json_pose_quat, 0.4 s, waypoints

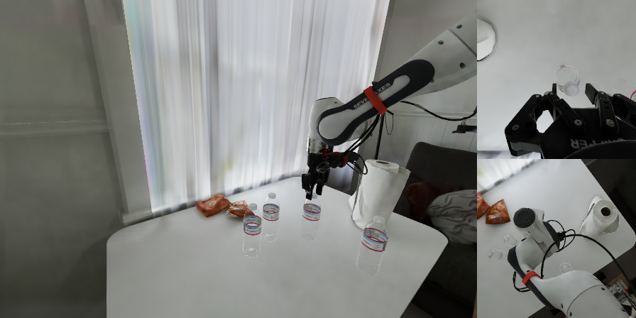R 532 14 193, -2 0 -100, 0 100 0, 58. Camera 172 626 533, 77 -56 -30, -58 -81 1
{"arm": {"position": [0.532, 0.014, 0.193], "rotation": [0.012, -0.001, -1.000, 0.001], "gripper": 0.058}}

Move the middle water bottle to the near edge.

{"arm": {"position": [0.532, 0.014, 0.189], "rotation": [-0.001, -0.001, -1.000, 0.000], "gripper": 0.015}}
